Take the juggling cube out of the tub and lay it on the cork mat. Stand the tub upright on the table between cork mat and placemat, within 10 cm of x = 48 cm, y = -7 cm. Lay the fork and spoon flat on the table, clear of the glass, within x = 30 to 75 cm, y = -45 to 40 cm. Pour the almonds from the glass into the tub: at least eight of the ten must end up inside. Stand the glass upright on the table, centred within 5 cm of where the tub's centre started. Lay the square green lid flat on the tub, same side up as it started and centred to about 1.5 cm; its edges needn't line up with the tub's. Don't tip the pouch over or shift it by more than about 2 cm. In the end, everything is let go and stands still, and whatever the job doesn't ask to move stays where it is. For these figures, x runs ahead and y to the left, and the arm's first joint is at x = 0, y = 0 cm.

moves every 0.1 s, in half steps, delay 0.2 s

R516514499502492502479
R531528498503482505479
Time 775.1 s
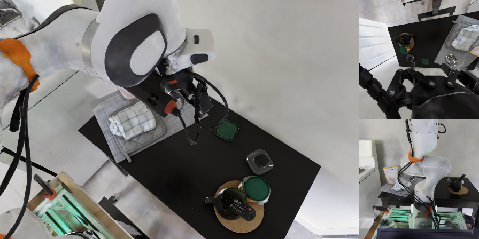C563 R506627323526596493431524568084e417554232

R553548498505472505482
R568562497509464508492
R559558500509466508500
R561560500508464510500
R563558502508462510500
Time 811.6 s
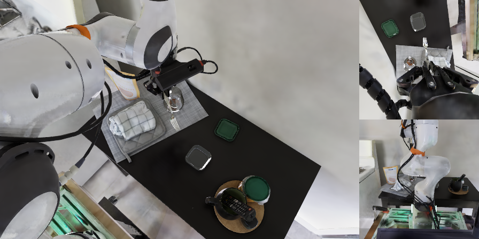C563 R486668358500599489417494445015e440559262

R520536429501514486490
R519538426501512486490
R520540422498514487490
R521546415498514487490
R520536431500512488490
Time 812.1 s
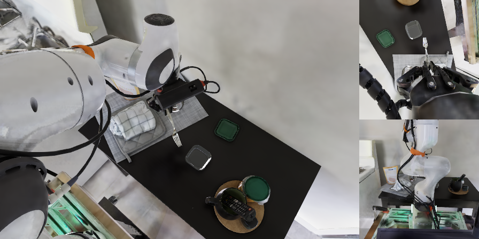C563 R488676346501599486413494451015e439558259

R520536429500512488490
R519538424498514487490
R521544416499516485490
R518534432500512488490
R515542434500512488490
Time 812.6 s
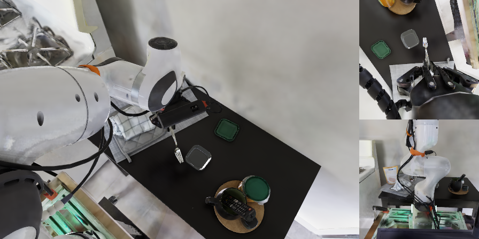C563 R491685334502598483410494456015e439557257

R515548436500512488490
R516560432498514487490
R513548447500510488490
R506558479502508490490
R498570508504506493490
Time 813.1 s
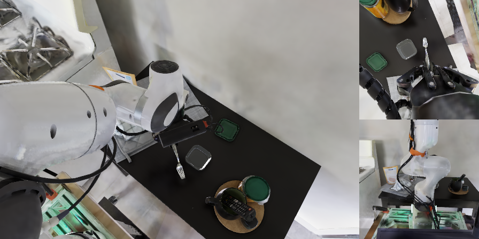C563 R493694322504598480408496462015e440557256

R496574522504504493490
R491586535501504494490
R488586540501502494490
R492568539
R495566534
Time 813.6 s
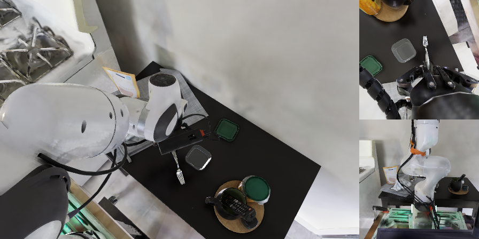C563 R492705322505598480407498464015e445560261

R499560526
R502554521503504496490
R503542517503504495490
R504538513503504495490
R504534511503502495490
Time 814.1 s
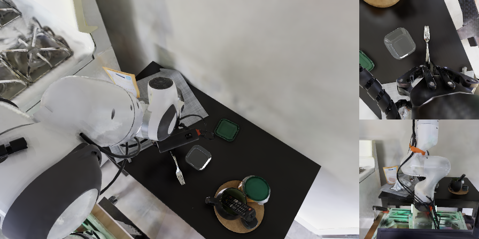C563 R491715327505598479407497464015e451565269

R504532509503502495490
R504530509503502495490
R505530507503502495490
R505528507503502495490
R507526507503502495490
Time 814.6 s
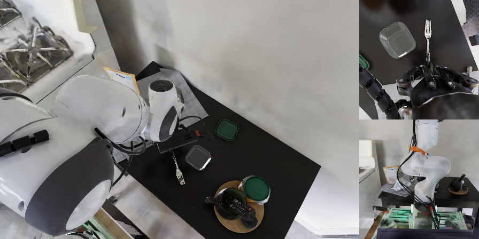C563 R490720328505598479407497464015e453568272

R507520507503502495490
R507516505501502494490
R507510505501502494490
R507508504503502495490
R507506504503502495490
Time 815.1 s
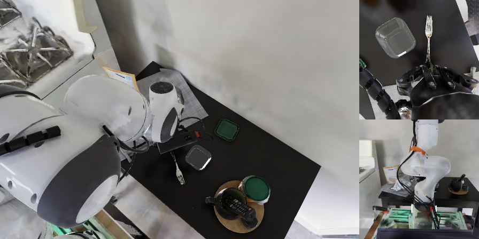C563 R490723329505598479407497464015e455569274

R507506504504502493490
R504504503503502495490
hold
hold
hold
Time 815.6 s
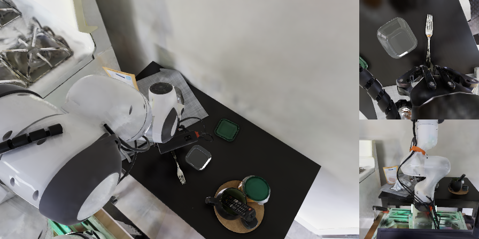C563 R491724329507598480407499464015e455570275

hold
R496500497
R496498497
R498498498
hold
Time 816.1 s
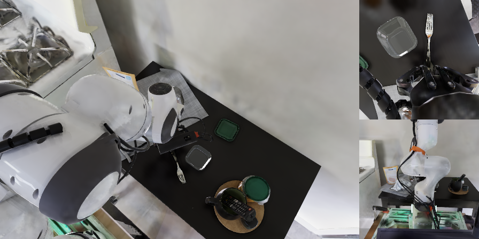C563 R491724330507598481406500465015e455570275

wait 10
R500496498498500500538
R498496498498500500538
R498472498498500500538
R498448498498500500529
R494412517496508497520
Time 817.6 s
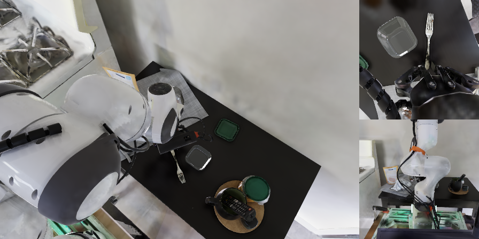C563 R491724330507598481406500465029e454569274

R490386539495512495511
R484378568491522492500
R483380593488528487500
R482390609486532487500
R483402617484534487500
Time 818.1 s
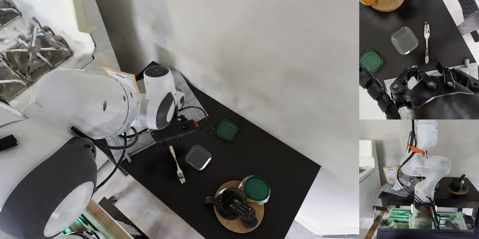C563 R491707334510597478404504471054e448564270

R484410621484536487500
R487418624484538487500
R489424628484538489500
R490428631484540489500
R492464623485536491500
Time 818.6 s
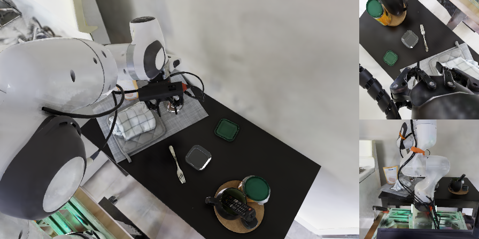C563 R488684352517593468401515491054e444565274

R494498613485534491500
R498524581489524496500
R503552554490514500500
R508564530494508501500
R509564518496504501500
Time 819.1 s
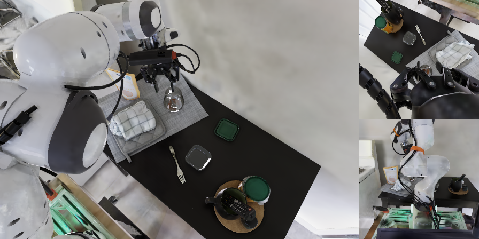C563 R486675369517590460403522509054e445574287

R507550514
R507544516
R507540516
R507540516
R507540516
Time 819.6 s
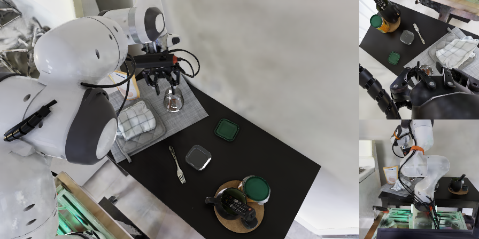C563 R486682370515589457403521511054e447579291

R507542514
R507542514
R508542512
R508536512
R508530512
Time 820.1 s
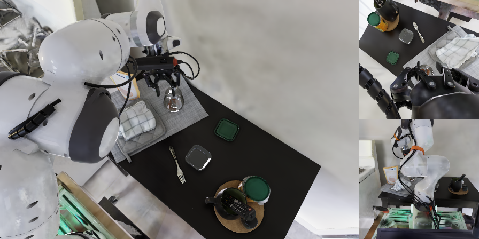C563 R486686371514589457403521511054e448580292

R506526509
R506522511
R506522509
R506522509
R506520509
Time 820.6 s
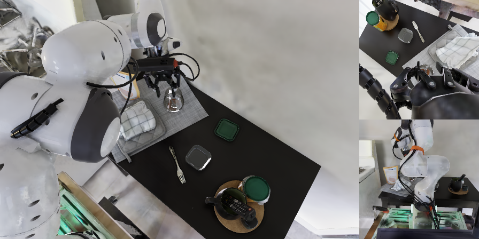C563 R486687371514589457403521511054e448581293

R505516507
R503508507
R503500507
R501496504
R502494502
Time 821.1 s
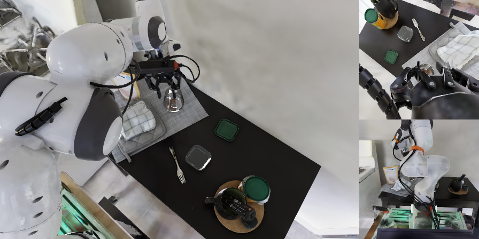C563 R487690372515589457403522510054e448583294

R500496500
hold
R499498496
R499500496
R499500496
R499500496
R499498496
R499498496
R499498496
hold
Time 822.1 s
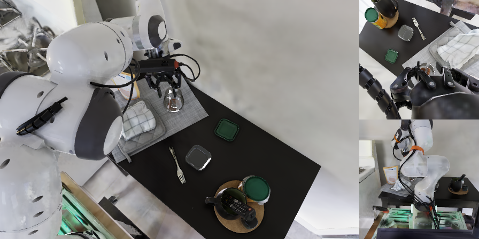C563 R487690372515589458403522511054e448583294

hold
hold
R498498500500500500460
R498496500500500500460
R500496500500500500460
R500496502500500500460
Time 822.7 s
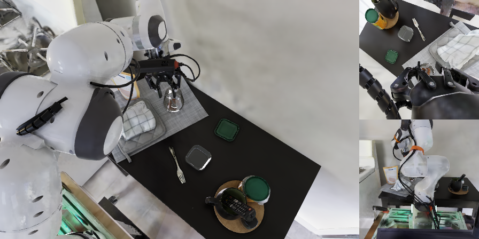C563 R487690372515589457403522511046e448583294

R500496502500500500468
R500496502500500500478
R498470510500500500486
R499446516500500500486
R499404524500500500486
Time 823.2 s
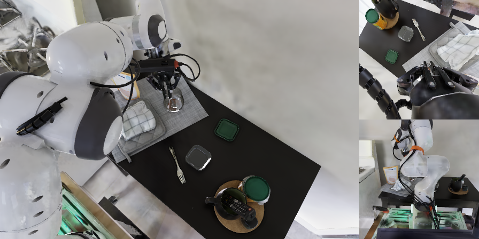C563 R487689372515589457403522511013e448583294

R498374528
R498352520
R497344514
R518380489508488510490
R539422467513478515490
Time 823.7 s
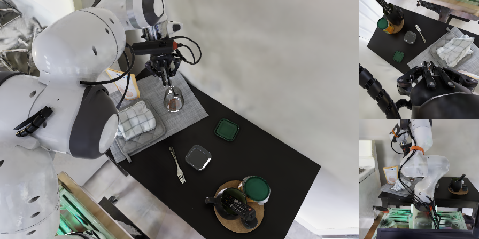C563 R488670375517588456404524512013e447581293

R538464461513478517490
R547506450515476517490
R546538446519472518490
R544554442519470518490
R546558436521468518490
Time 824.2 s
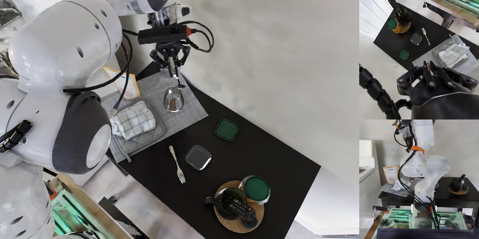C563 R496657372516591463402519503013e447574286

R544556433523466519490
R542550435523466517490
R542548433523468517490
R544548435523468517490
R543548437524468515490
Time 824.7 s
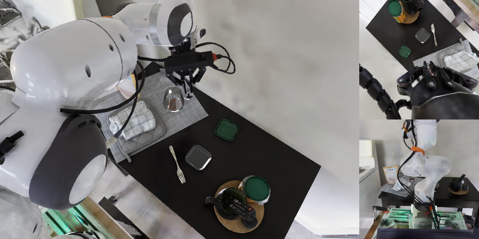C563 R508667362513596474401510486013e449568276

R545548440525468515490
R547548440525468515490
R547546440525468515490
R551544441524468513490
R552544443524468513490
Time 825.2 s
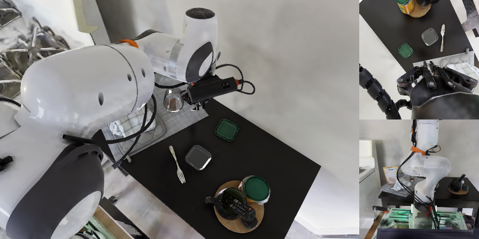C563 R518676351506599487405502469013e452565268

R552544445524468511490
R553544447526468511490
R557548448526470511490
R558550453524470511490
R558558457522472511490
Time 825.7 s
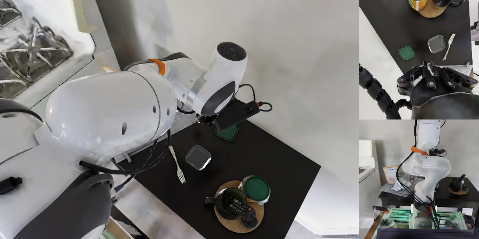C563 R529684340498600499413498451013e456565263

R557566460522474511490
R556572464522474511490
R542554482519482506490
R538560491514488503490
R533568496513494498490
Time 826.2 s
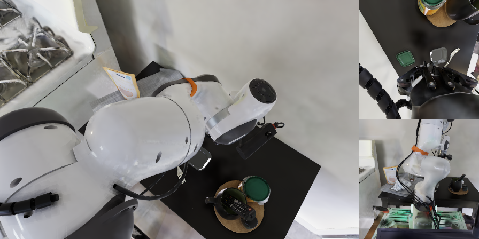C563 R538694329489599508422496438013e464568261

R531570500511496498490
R534580493509498498490
R535580487508500500490
R533566490508500500490
R528564493509500498490
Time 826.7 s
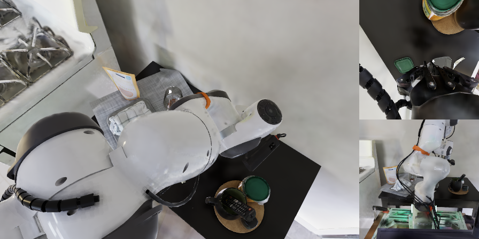C563 R543706324488599510424497435013e471573262

R525558499509500498490
R520554502507500497490
R517544506507500497490
R517538507507500497490
R517534506507500497490
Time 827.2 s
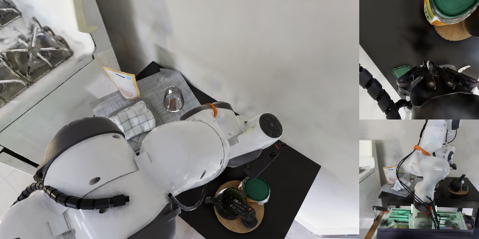C563 R545716321487599510424497435013e476578262

R518532504507500497490
R518530504507500495490
R518530504507500495490
R518532504507500495490
R516530503507500497490
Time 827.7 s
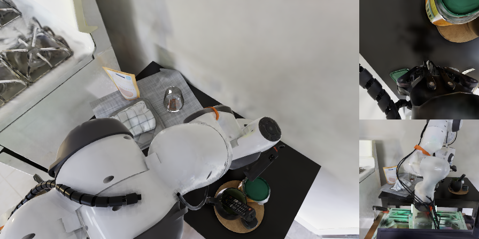C563 R546720321487599510424497435013e479580263

R516524503507500497490
R515518505507500497490
R515512507507500495490
R515510507505500495490
R513508507505500495490
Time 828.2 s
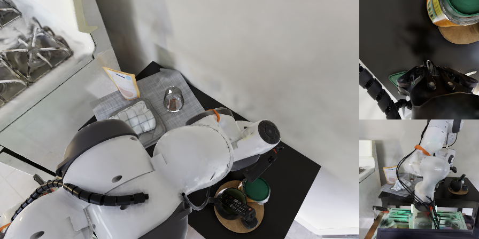C563 R546723321486599510424497435013e480582264

R513508507505500495490
R509508504
R505506503
R502504502
hold
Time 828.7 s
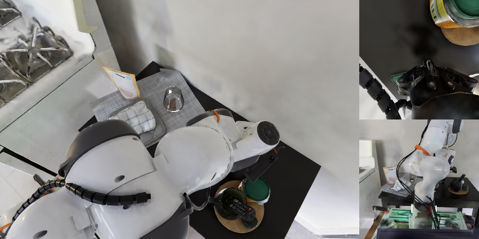C563 R548724321489599512424499435013e481583264

hold
hold
R498496502
R498496500
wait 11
R498496500500500502540
R498496500500500502540
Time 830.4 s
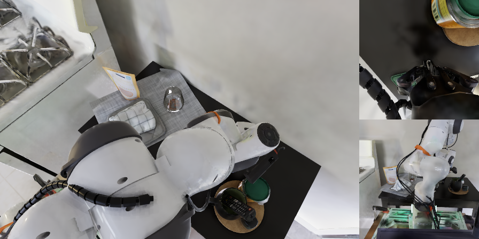C563 R548724322489599513424500435013e481583263

R496472499500500502540
R494450499500500502540
R476424520508500510540
R456408538517500518540
R440422555524498523533
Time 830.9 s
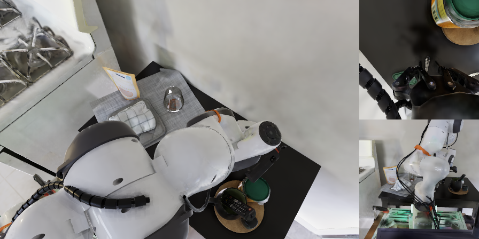C563 R548721322489598514424500435046e480582262

R433442558525498526524
R439468549522498523515
R437480549524498523506
R434482552524498523500
R442484547522498523500
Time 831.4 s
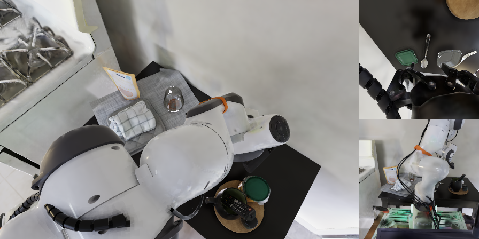C563 R539707334476593528424500434084e477577258

R443484552524498523500
R440482557525498526500
R447488553524498523500
R446488556524498525500
R443488560525498526500
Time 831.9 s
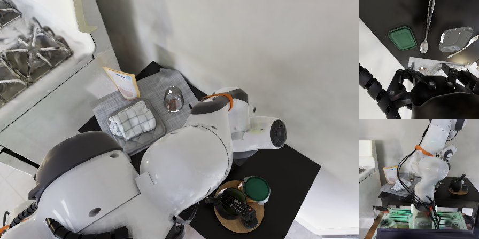C563 R528701344463582542425500434084e478576256

R450490555524500523500
R449488559525500526500
R447486561525500526500
R452488556524498525500
R451488562525498526500
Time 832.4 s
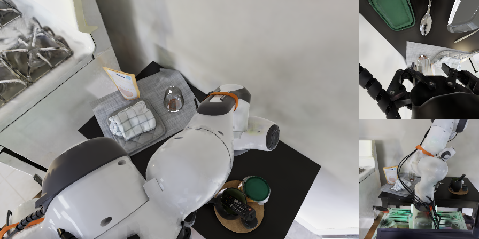C563 R517696355452569554426500433084e480578254

R450484565527498526500
R457486561525500526500
R457494561524500523500
R462500556520500520500
R465504552518498520500
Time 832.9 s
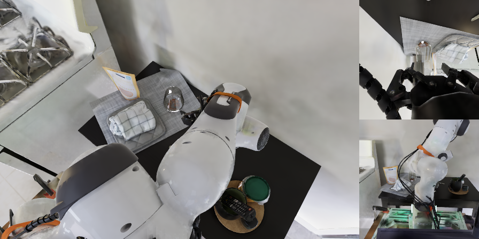C563 R506692366443552563426500433084e484582254

R471506545517498518500
R483508531512500513500
R489514526508500510500
R492518521505500507500
R492520521503500505500
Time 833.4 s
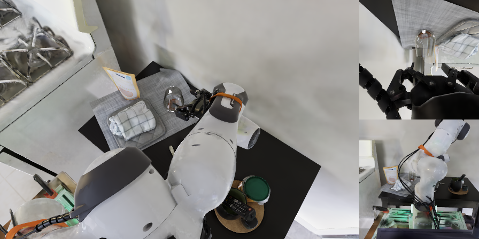C563 R499690374438541567427501432084e487586255

R492524521
R492526521
R494528521
R493530523
R498528520
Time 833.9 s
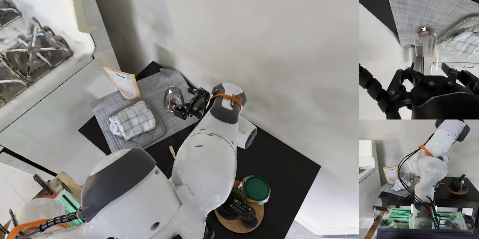C563 R497691376437538568427501432084e489588255

R500526518
R503524515
R505524513
R506524511
R504522511
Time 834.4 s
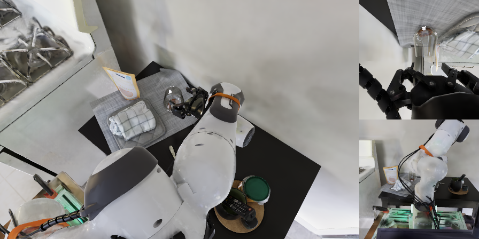C563 R495692377437537568427501431084e489590256

R503516507
R504510503
R504504499
R503502495
R501500494
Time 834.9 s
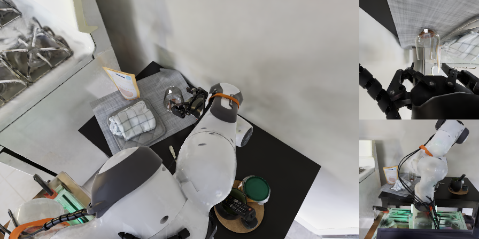C563 R496695379437537568426500432084e490592257

R499500494
R497500495
R497498495
R497498495
R497498495
R499498496
R499498496
R499498496
R499496496
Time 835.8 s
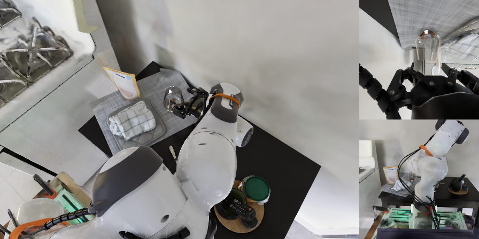C563 R496695379438538568426500432084e491592257

R496496497
R496498497
R495498497
R495500497
R496500497
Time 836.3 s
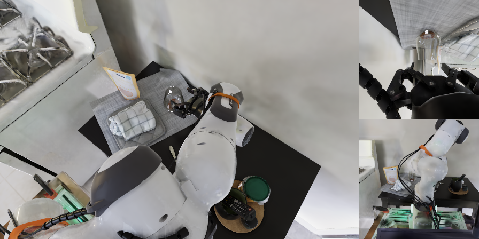C563 R496695379438538568427501432084e490592257

R496500497
hold
hold
hold
hold
hold
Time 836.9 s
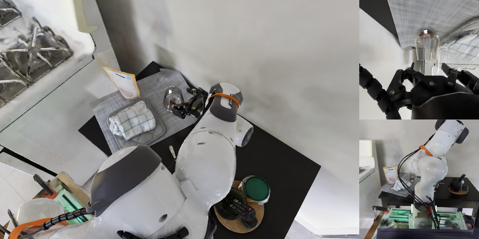C563 R496695379437538568427500432084e490592257

R492510509
R482520519
R476530528
R475534534
R480536537
R492532531
R498528530504506501500
R502526529504506501500
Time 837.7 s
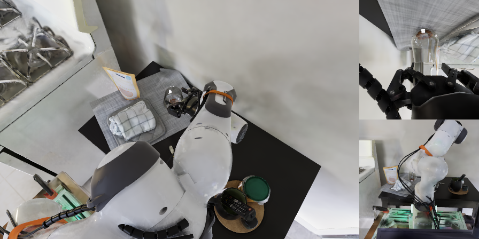C563 R490697381435539566428499430084e490592259

R502526531504506501500
R502526533506506501500
R499526535506506499500
R501526535506506499500
R504522533506506499500
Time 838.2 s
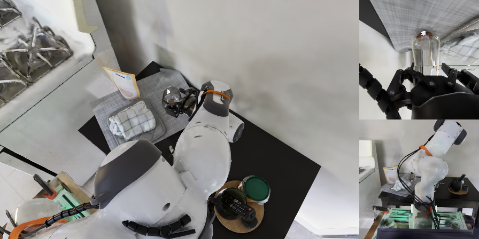C563 R488700382435539565428498430084e490594261

R508516530506506499500
R511514527506506499500
R513512525506506499500
R513512525506506499500
R513512525506506499500
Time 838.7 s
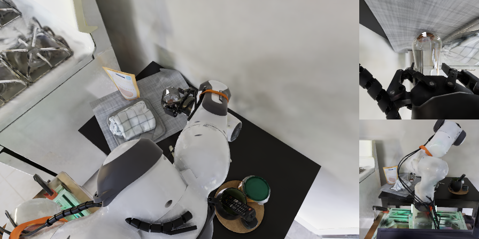C563 R487701383435539565429497430084e491595262

R510512522506506499500
R505508517506504499500
R502504511
R501498506
R502494502
